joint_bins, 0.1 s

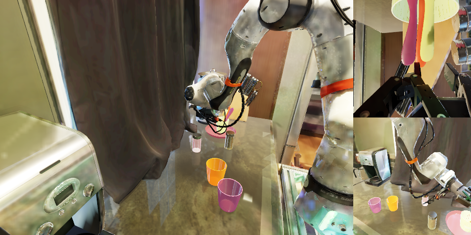R joints -23 23 -7 -120 -80 117 140, 406 -468 160, -33 -85 -41, 93 -37 0, 40. Camera 235 544 502, 40 -83 -38, -90 -43 -1

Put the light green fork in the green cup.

128 117 130 123 135 127 120 114
